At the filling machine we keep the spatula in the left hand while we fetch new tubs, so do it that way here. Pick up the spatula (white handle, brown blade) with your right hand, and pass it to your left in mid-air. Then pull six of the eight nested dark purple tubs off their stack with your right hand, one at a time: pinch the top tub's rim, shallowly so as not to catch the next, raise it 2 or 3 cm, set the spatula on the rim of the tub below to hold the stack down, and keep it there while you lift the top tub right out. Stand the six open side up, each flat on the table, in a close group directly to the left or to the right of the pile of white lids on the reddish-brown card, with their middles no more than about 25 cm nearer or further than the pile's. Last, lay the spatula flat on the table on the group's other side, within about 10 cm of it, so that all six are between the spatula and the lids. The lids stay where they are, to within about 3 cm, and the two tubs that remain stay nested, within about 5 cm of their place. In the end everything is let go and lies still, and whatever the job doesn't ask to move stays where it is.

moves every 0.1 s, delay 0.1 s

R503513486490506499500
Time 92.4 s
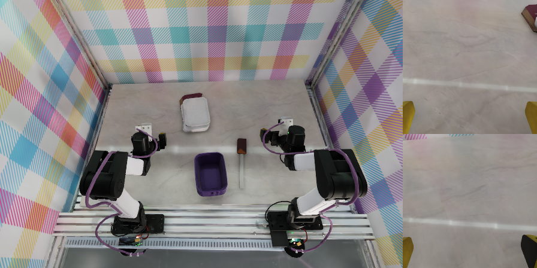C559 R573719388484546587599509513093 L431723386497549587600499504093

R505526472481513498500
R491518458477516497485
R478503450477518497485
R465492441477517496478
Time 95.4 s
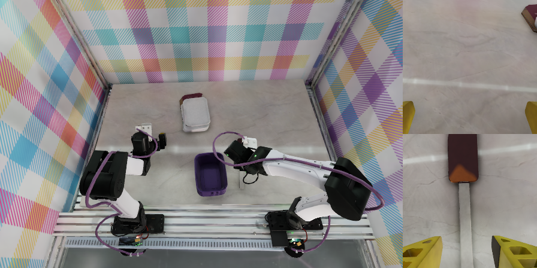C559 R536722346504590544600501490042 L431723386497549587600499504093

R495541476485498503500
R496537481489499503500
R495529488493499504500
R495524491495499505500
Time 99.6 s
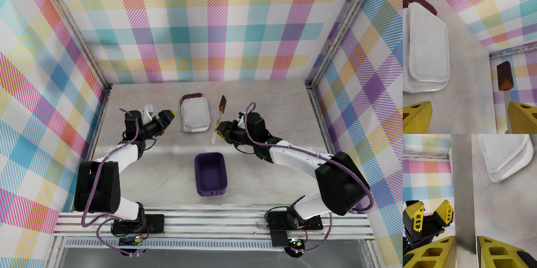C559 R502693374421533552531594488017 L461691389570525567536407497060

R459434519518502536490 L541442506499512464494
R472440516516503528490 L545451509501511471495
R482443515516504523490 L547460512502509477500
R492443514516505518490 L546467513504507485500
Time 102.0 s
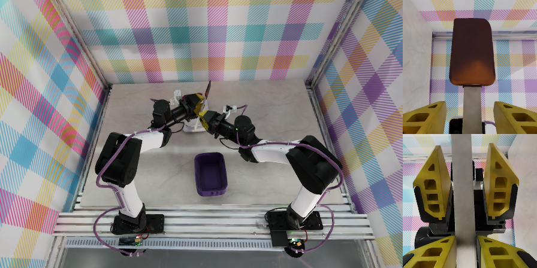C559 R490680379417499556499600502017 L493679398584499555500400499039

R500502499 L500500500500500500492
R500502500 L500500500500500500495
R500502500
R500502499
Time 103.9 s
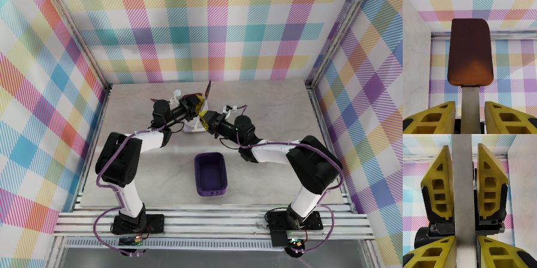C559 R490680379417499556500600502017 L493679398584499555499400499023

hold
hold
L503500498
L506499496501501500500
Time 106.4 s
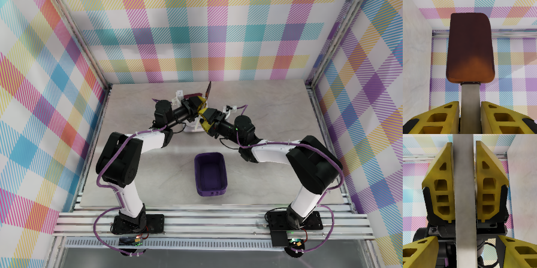C559 R490680379417499556500600501049 L495679397584500554500400499016

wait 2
R506502495499499498500 L492502496501502501490
R511504490498499497500 L486504491501504503490
R526510482497501493500 L468511489503502509490
R539521477495502487500 L452515488505500514490
R537532475495504477500 L447513489511498522490
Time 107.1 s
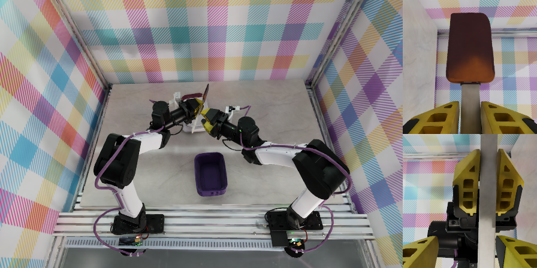C559 R495677373417499555500600503049 L487682396583505555506400499016

R532538478495506470500 L453513488515499528490
R520535477498506463494 L461515484518502533490
R515536476499508458494 L464520480518503537490
R511537471499508453493 L465525474517506539490
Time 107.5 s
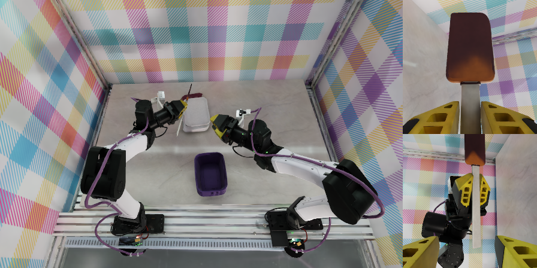C559 R502677365420515558523597506044 L472681394577517562535408482016

R513533472501509452500 L465528470516508541490
R518532472502511450494 L468529464515511541490
R522535472502512449495 L471529460514513541490
R525536472502512447494 L474530453512517540490
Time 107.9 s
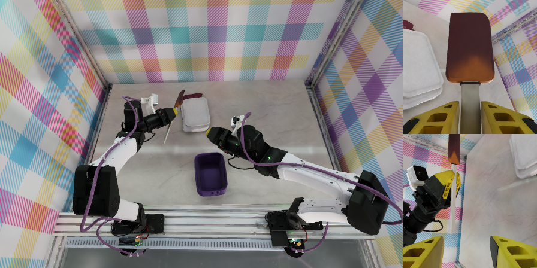C559 R499678352431539561556582510037 L462684386570534562565433463016

R528535472503512447500 L475530449511519540490
R529534473503512446494 L477530443510522538490
R528537473504511445495 L479529438509525537490
R526535474505510447494 L482529433507528535490
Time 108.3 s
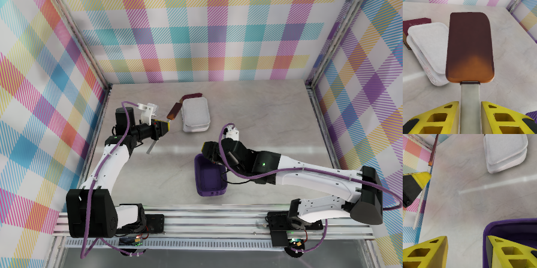C559 R498680340452559565583554512031 L455687372564551558576469443016

R525530474506509451500 L484529429506531533490
R523524480507508458500 L487527426504532530490
R521519485507508463500 L490525424503533528490
R524518492507507469500 L493522428502531524490
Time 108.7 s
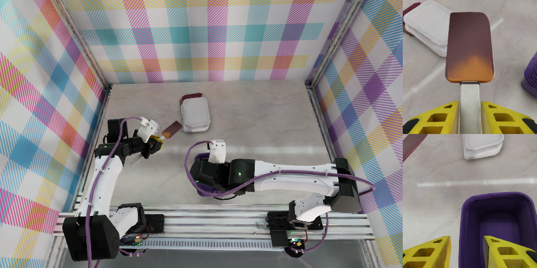C559 R496685330474570567596523513027 L450690354558565549563503422016

R525518497506506474500 L496520434501529520490
R526516501506506479500 L501521447498524513490
R524511504505505483500 L507522457495520508490
R520508505505504486500 L511524467491516503490
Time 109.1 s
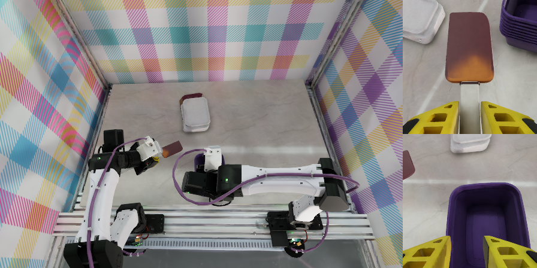C559 R497688328483572568599512512027 L449693340554573541540520411016

R517506506505504487500 L513523474489512500490
R516506506505504487500 L512517481490508498490
R516506506505504488500 L508512485490504497490
R516506505505503489500 L505509488491502497490
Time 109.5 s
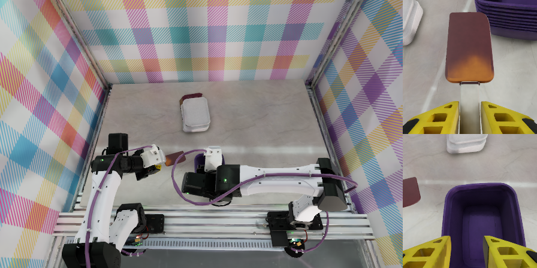C559 R498688329487571569599509510027 L451697337555576534531519407016

R514504503503502491500 L505508489491501497490
R512502501502501493500 L505508488491501497490
R508503500501500494500 L505507488491501496490
R504502499500500497500 L505506490492501496490
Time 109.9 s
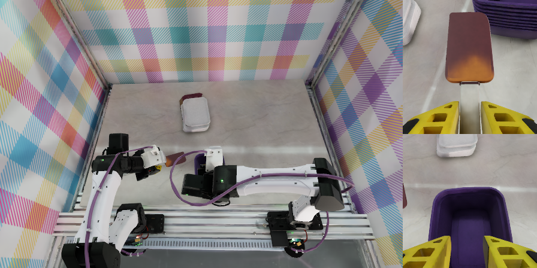C559 R501689329493569572600502508027 L451697336555577533530518406016

R502502499 L504504492494501496490
L504501495497501497490
L503499497
L503498499
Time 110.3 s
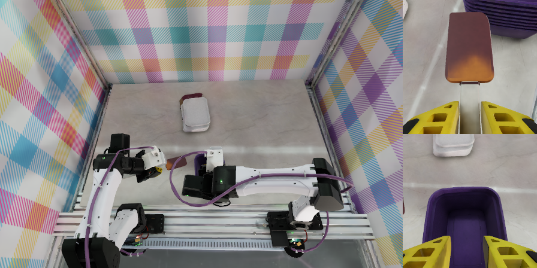C559 R501689329494569572600500508027 L452699334557578527530511405016

hold
hold
hold
hold
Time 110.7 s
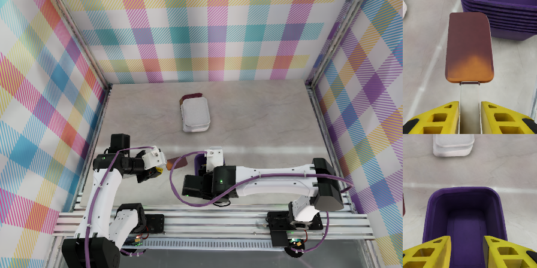C559 R501689329494569572600500508027 L452699334558577527530511405016

R502505501500499501500 L500500500
R504509502500498503500 L501501500500501500490
R514516504500498503500 L503503499499503500490
R521515506500499505500 L505504498498504500490
R523513507500499507500 L506506497497505500490
